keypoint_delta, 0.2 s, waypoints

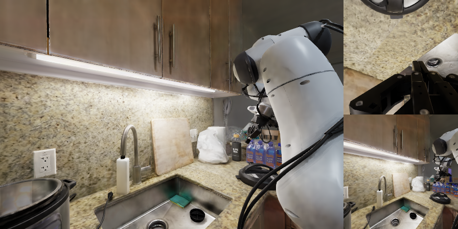R 442 163 812, -47 88 11, -20 1 -98, 0. Camera 407, 0 0 100, 100 1 0

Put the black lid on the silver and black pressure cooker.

R507506501508499540492500460
